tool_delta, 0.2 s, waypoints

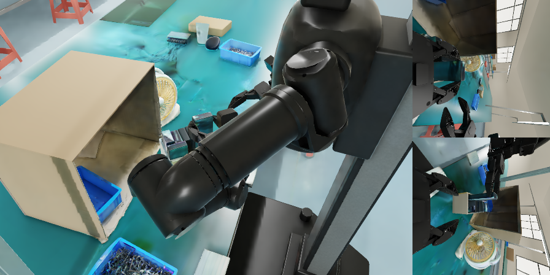R 98 708 854, -83 42 -36, -40 -1 92, 74. L -10 640 755, -37 16 91, 93 0 38, 64. Camera 872, 0 69 73, 100 0 0

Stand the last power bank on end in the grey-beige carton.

R501500500501500500501 L460500506500497500480
